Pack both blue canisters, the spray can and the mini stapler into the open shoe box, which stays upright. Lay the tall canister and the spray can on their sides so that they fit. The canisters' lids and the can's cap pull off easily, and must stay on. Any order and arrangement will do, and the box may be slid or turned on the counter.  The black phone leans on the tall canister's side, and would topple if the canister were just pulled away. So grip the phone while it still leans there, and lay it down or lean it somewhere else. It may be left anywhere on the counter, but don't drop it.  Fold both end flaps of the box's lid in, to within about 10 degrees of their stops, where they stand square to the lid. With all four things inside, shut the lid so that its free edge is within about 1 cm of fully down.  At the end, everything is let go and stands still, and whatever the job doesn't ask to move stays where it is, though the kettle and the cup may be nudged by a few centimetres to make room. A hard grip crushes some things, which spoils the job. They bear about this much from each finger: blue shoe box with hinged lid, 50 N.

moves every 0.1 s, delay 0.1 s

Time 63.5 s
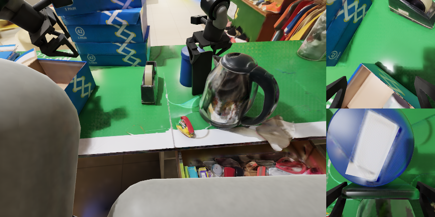C548 R535578382492597522593499537089e560504301 L432557367537581545550523417088e412513255

R499505500499500500492
R500503500499500500492
R500501499499500500484
R499501499499500501484
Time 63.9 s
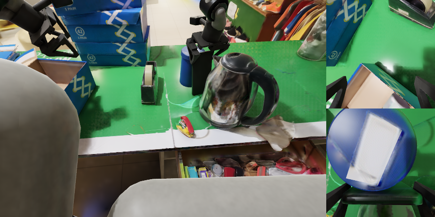C548 R535579383492597522593499537081e560505302 L432557367537581545550523417088e412513255

R500501499500500500484
R499501499499499500492
R501501499500500500492
R499501499500500500492
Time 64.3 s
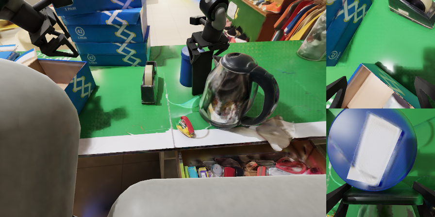C548 R535579383492597522593500537080e560505302 L432557367537581545550523417088e412513255

hold
hold
hold
R500495499
R500490499
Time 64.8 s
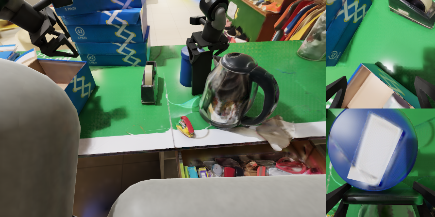C548 R534579383491597522593500537080e560504302 L432557367537581545550523417088e412513255

R505477500
R512464502
R520458509502497498490
R528462513502493496490
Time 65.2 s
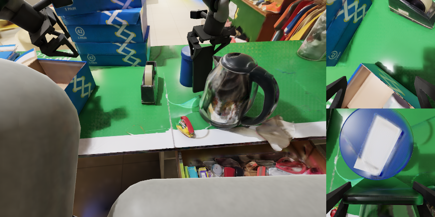C548 R535572382491597521592501540080e559502301 L432557367537581545550523417088e412513255

R528476513501489494490
R522487512500485493490
R517491512500483493490
R516490515501482492490
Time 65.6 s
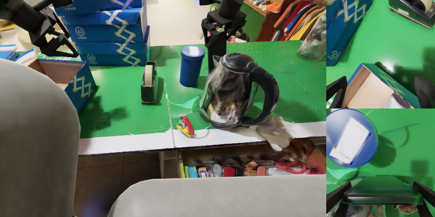C548 R546564388494598520581493558080e558500300 L432557367537581545550523417088e412513255

R518489514501482492490
R520488515502482492490
R520488514502482492490
R522488513502483492490
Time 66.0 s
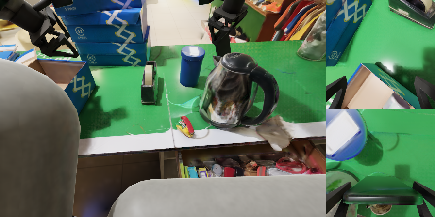C548 R551563394498598520564486576080e557500300 L432557367537581545550523417088e412513255

R527487511501484492490
R530487510502484491490
R532487507502484491490
R532488504501484492490
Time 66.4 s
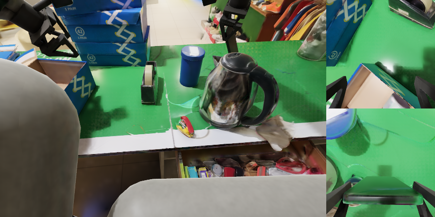C548 R559560398503598522540479589080e560500299 L432557367537581545550523417088e412513255

R534489501501483492490
R535489499501483492490
R538489496501484491490
R539489494502484491490e528493486
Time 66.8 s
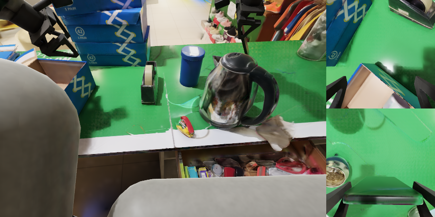C548 R570559399507597523513476596080e567499297 L432557367537581545550523417088e412513255

R541489491502483492490e530493484
R542490489502483493490
R531492494502492494490
R531490494503492494490
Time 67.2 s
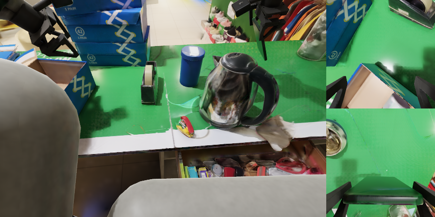C548 R583558395510596525488477596080e577498292 L432557367537581545550523417088e412513255

R531491492503485493490
R525491494502490495490
R530493493502492495490
R530495491502486493490
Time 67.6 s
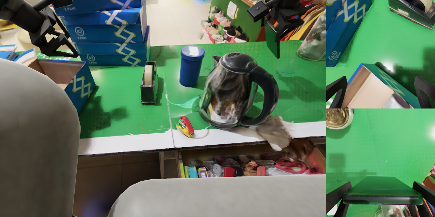C548 R592558392512595528470477593080e582497289 L432557367537581545550523417088e412513255

R532498490502483492490
R535500489502484492490
R531502490503484492490
R526504491502483492490
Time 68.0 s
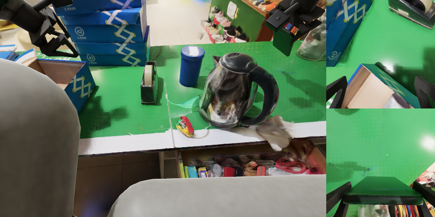C548 R602559388513594532445480581080e586498287 L432557367537581545550523417088e412513255

R521506492502483492490
R519507492502484492490e509502495
R515509492501483492490e509502495
R513511492501483493490
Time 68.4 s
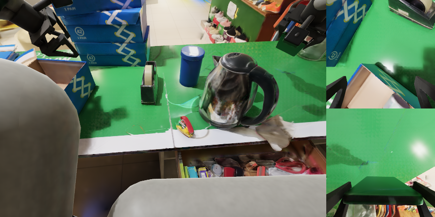C548 R610563385515591537425486565080e588499286 L432557367537581545550523417088e412513255

R509512494502483493490
R508511494501484494490
R507505496501490496490
R506503497501492496490
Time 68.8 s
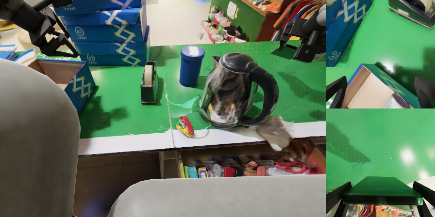C548 R612570382513590541411493545080e590500285 L432557367537581545550523417088e412513255

R507501498502492496490
R507501499502492496490
R508499500502494497490
R507499499502495497490
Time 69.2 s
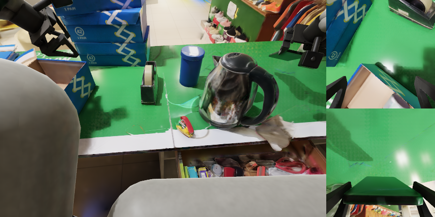C548 R613573380512590542406497534080e591500284 L432557367537581545550523417088e412513255

R506500500502495497490
R506500500502494497490
R506498501503496497490
R505496501502498498490
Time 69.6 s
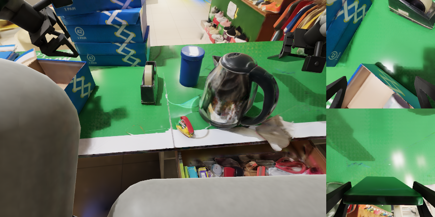C548 R614575379512589544404500527080e592500284 L432557367537581545550523417088e412513255

R504494502
R503492503
R503492503
R502492503
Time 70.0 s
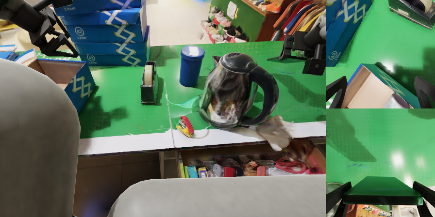C548 R614576379512589544403500525080e592501284 L432557367537581545550523417088e412513255

R502493503
R502495502
R501498501
hold
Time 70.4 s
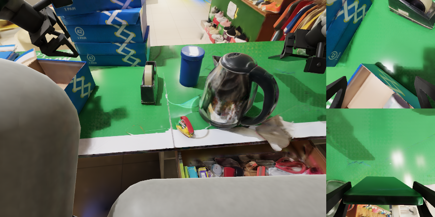C548 R615575379512589545403500525080e592500283 L432557367537581545550523417088e412513255

hold
R500505500501500500490
R499512500502500500490
R500527497503501500490
R501538495503501499490
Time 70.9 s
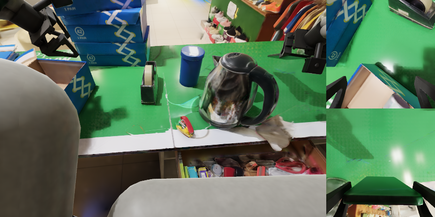C548 R614576381512586549403500525080e593501283 L432557367537581545550523417088e412513255

R502531493
R503528493501501499490
R502528497504501499490
R503531494
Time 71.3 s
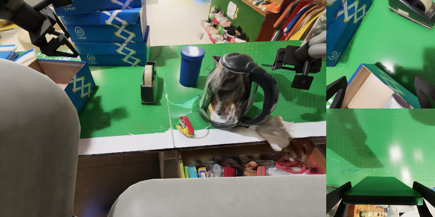C548 R613587380511584553403498524080e595504283 L432557367537581545550523417088e412513255

R502533489
R502526490
R502521493
R501523491
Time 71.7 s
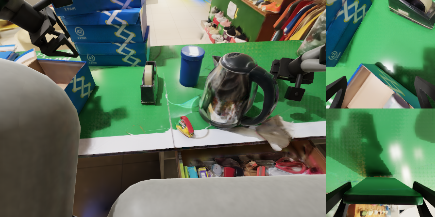C548 R613596379511583554403497524080e597507283 L432557367537581545550523417088e412513255

R502525489
R501522489497501499490
R501521489497501499490
R501519490
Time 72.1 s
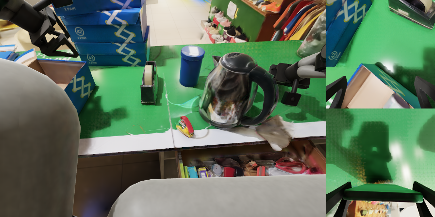C548 R613601378512582555403497525080e598508284 L432557367537581545550523417088e412513255

R501519490497501499490
R502518491497501499490
R502516491497501499490
R501515491
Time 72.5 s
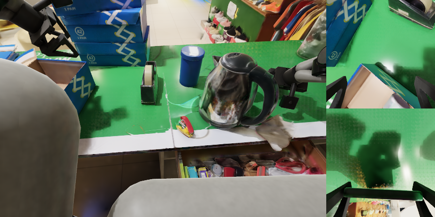C548 R613604377512582555403497525080e598510284 L432557367537581545550523417089e412513255

R501516491
R501515491497500499490
R502513491497500499490
R502511492497501499490
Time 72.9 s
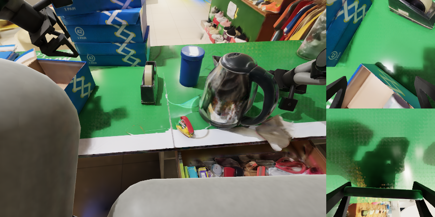C548 R613606377513582556403498525080e598510284 L432557367537581545550523417089e412513255

R501510493
R501510492
R501510492
R501508493
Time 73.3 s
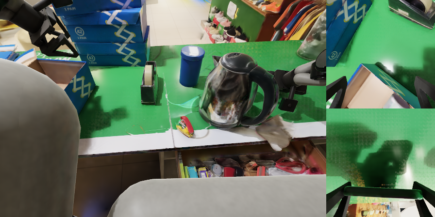C548 R614607376513582555403499526080e598511285 L432557367537581545550523417089e412513255

R500505496
R500503497
R499502498
hold
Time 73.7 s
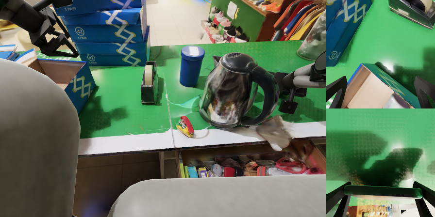C548 R614608375514583554403500526080e598511285 L432557367537581545550523417089e412513255

hold
hold
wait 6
R499498501500500501514
R499498501500500501511
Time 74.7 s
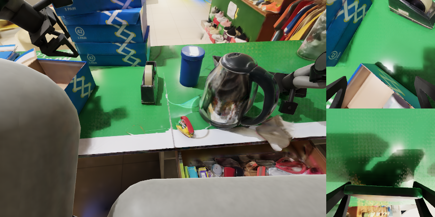C548 R614609375514584553403500526080e598511285 L432557367537581545550523417089e412513255

R500497502501500500508
R501497502
R500497503
R501497502
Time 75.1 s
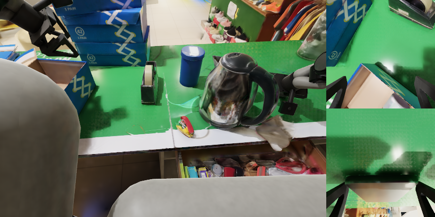C548 R614609374514584553403500526088e598511285 L432557367537581545550523417089e412513255

R501498502
R501498501
R501498501
R501498501
hold
R500493500 L508501502501499498500
R501487500 L517502505502498497500
R501480500 L529505508502497495500
R501478497499502502500 L535508509502496494500
R503477495499503502500 L537510508502496493500
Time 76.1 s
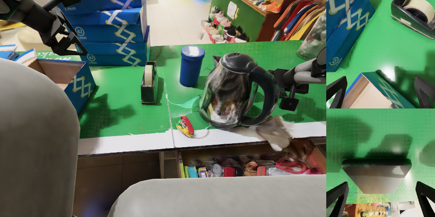C548 R612604376513583554403499525088e598509283 L439557370539577550555525420089e412515257

R506479494499506503500 L537509508503496493500
R504482493499509504500 L536508509503496494500
R503484492499510505500 L537509509502496494500
R502490494499506503500 L524507505501498496500
